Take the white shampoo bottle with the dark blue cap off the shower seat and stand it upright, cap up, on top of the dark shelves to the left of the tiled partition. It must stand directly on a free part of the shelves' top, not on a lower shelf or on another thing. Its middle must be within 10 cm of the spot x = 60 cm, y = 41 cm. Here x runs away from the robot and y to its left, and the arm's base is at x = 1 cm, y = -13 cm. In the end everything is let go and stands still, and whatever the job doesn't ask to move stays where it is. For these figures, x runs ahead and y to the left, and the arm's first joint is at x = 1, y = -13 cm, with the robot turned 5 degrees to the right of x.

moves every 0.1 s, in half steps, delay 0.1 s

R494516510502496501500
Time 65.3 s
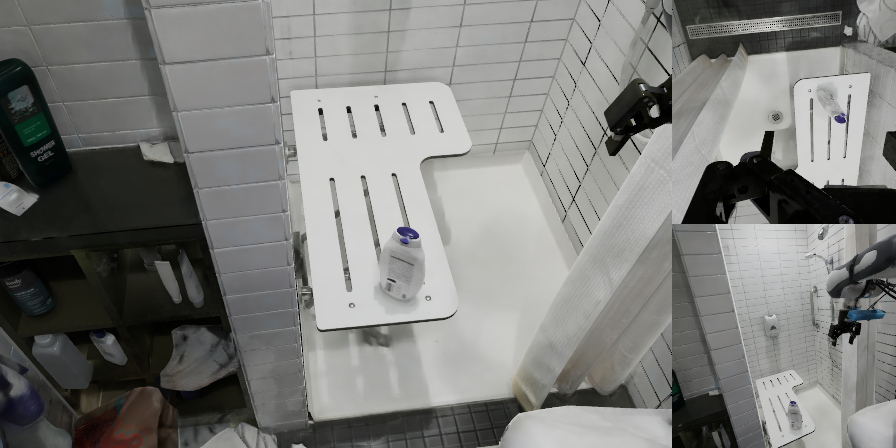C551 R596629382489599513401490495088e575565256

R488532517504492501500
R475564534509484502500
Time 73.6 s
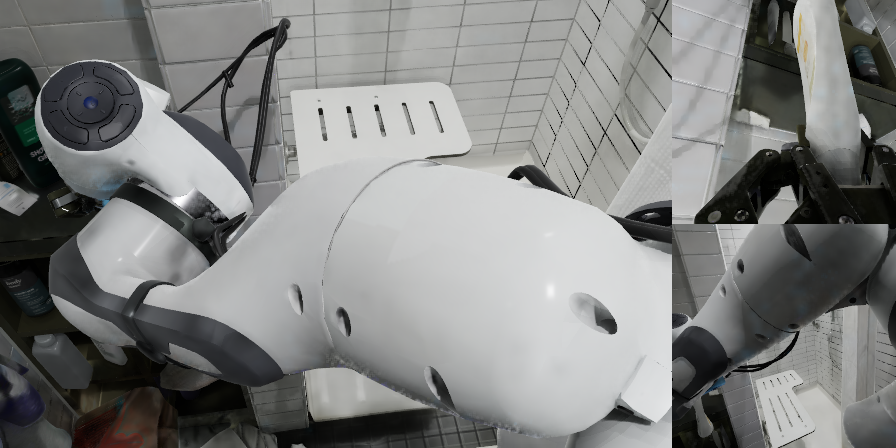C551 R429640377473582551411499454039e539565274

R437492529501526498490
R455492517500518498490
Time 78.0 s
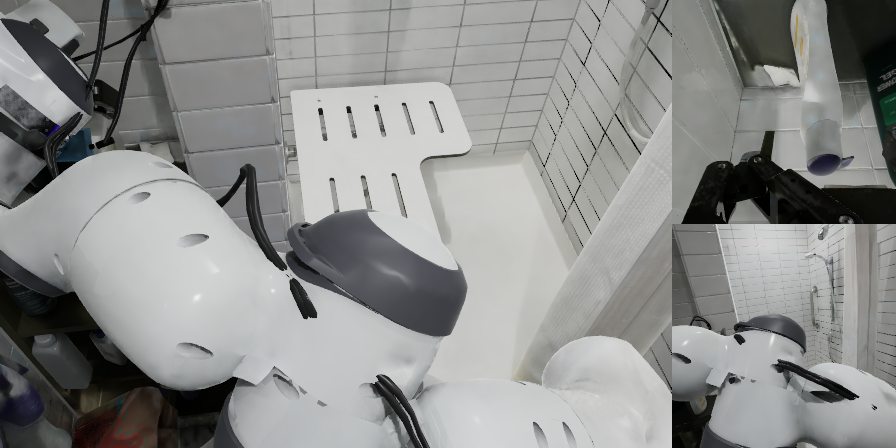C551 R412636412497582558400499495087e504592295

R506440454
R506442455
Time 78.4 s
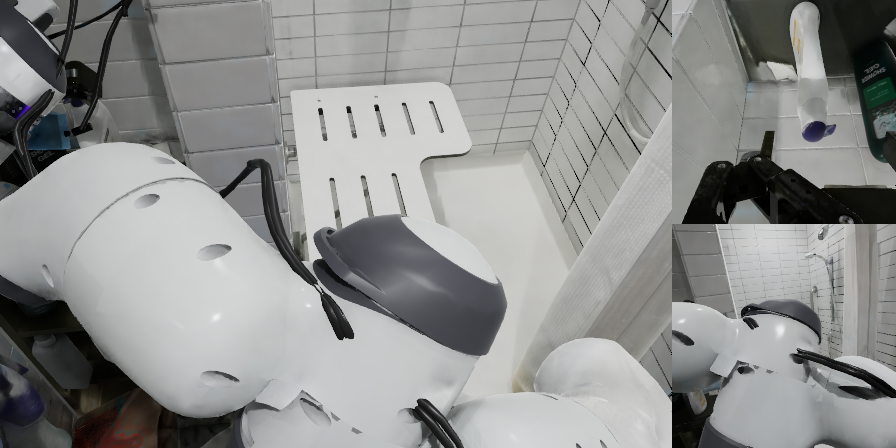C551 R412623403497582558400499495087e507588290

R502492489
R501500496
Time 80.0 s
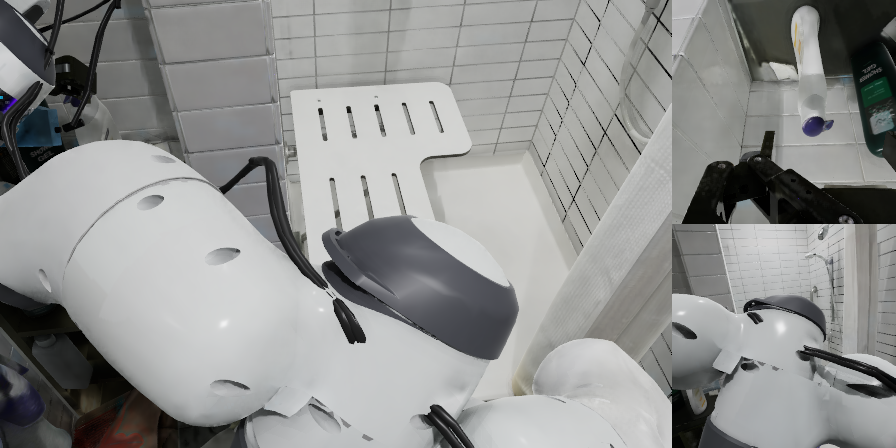C551 R413622402498582557400500496087e508587290

hold
hold
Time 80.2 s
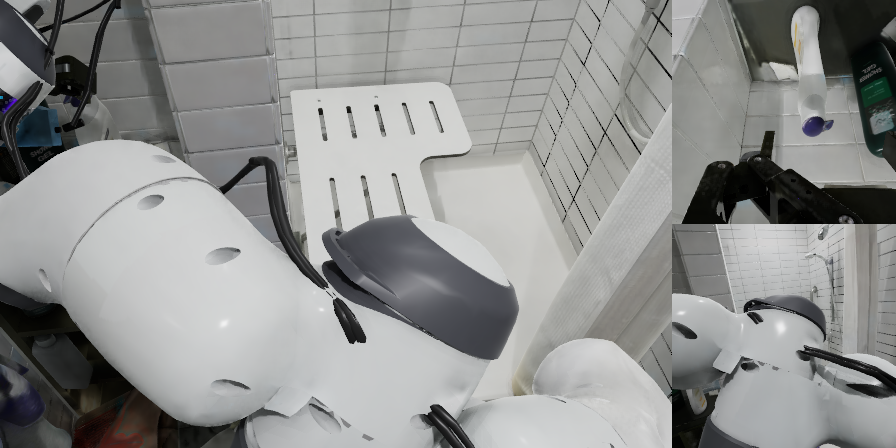C551 R413622402497582557400500496087e508587290

done
